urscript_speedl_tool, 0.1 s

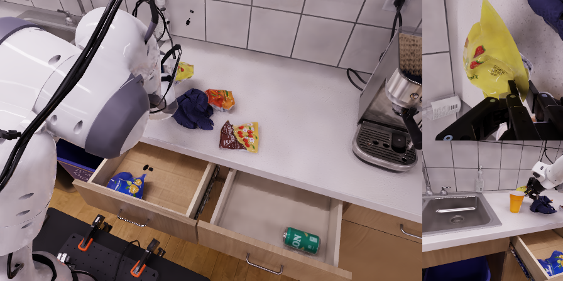R -157 648 812, 29 62 73, -20 78 -59, 15. Camera 942, 0 77 64, 100 0 0

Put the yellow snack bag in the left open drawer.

speedl(in_tool([0.000, 0.000, 0.000, 0.00, 0.00, 0.00]), a=5)
rq_move(212)
